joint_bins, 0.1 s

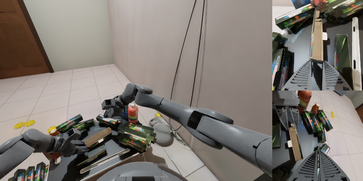R joints 2 -8 -64 -75 -16 -22 54, 572 235 164, 23 60 -76, 84 28 47, 3. L joints 73 50 -9 -109 0 35 -51, 435 352 25, 42 -31 -86, -76 -64 -14, 33. Base. Camera 37 27 713, 84 0 -54, 0 -100 0

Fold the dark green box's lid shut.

128 128 128 128 128 128 128 6 129 128 127 126 128 130 128 64 128 128 128
